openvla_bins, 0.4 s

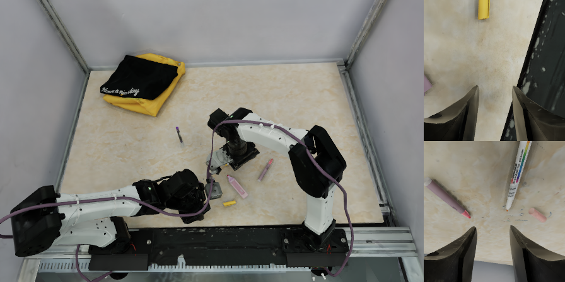R 126 41 986, 15 42 90, -55 -72 43, 37. L -37 226 924, 66 29 70, 28 77 -58, 36. Camera 962, -4 -49 -87

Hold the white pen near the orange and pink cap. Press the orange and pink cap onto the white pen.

120 126 141 123 121 140 105 160 122 131 136 134 132 104
